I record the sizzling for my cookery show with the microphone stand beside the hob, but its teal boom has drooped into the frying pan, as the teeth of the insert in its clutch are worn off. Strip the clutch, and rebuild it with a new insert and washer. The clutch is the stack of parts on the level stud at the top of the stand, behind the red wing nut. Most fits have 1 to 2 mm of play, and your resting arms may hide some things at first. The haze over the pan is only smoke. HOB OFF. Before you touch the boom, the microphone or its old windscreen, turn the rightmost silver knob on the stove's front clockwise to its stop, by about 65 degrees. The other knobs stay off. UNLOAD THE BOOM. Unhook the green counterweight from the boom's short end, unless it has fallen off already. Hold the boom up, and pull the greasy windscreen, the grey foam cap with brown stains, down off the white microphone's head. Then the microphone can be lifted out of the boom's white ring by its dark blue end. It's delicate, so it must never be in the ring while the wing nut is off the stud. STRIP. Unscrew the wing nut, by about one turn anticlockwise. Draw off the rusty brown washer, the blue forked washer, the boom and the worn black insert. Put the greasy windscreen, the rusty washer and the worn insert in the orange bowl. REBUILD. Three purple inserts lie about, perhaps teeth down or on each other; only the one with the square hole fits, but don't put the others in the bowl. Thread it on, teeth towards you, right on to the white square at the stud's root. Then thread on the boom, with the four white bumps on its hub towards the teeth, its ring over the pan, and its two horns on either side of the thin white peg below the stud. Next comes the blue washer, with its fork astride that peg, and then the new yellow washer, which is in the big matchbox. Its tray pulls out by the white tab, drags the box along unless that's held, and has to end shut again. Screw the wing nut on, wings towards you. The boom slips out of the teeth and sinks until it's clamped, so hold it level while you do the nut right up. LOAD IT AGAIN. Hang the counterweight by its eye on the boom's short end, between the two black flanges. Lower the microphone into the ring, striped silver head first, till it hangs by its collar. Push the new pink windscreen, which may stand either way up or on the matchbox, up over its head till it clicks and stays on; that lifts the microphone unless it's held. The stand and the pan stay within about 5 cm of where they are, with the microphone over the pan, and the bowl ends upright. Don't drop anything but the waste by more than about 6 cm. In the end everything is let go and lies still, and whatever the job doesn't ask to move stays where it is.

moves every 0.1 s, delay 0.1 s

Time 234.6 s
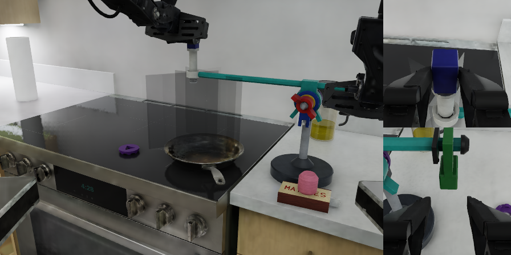C519 R583547418536534587592501461036 L498519475541525588590501457024

L499522501
L499521501
L499522500
L499522500
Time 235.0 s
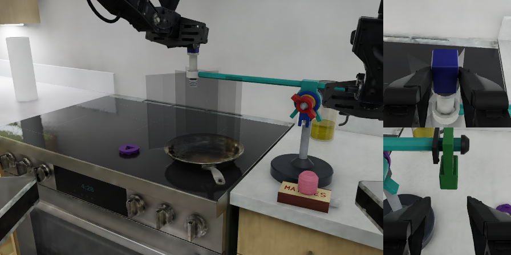C519 R583547418536534587592501461036 L498521475541525588590500457024

L498523500
L499521500
L499522500
L498522500
